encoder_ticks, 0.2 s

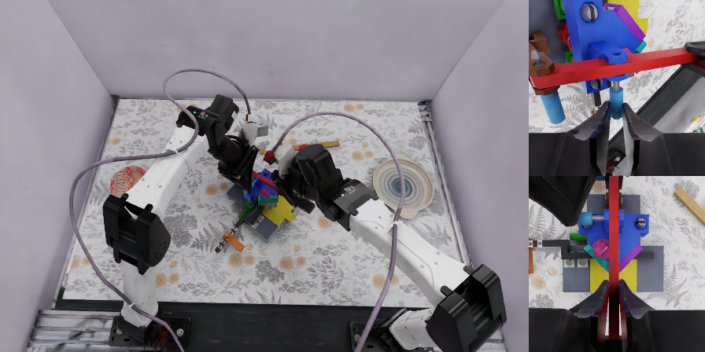R joints 37 92 73 -23 -12 -11, 333 -20 185, 46 60 -65, 80 -60 2, 10. L joints -23 122 117 -75 32 8, 348 66 169, -6 -55 -84, -53 -69 49, 12. Camera -5 10 909, 46 2 -89, 2 -100 0
2463,3091,2877,1785,1911,1920,10,1786,3435,3381,1193,2415,2133,12

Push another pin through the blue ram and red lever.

2463,3091,2877,1785,1911,1920,0,1784,3454,3412,1181,2417,2129,0
